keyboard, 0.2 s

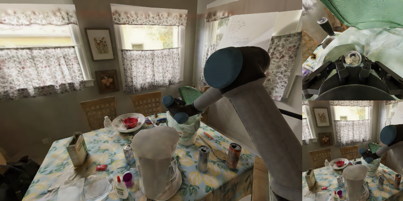R 211 479 841, 43 72 54, 69 13 -72, 62. Camera 663, -2 36 93, 100 7 0

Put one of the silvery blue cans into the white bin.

> d2 f14 w3 k1 x1
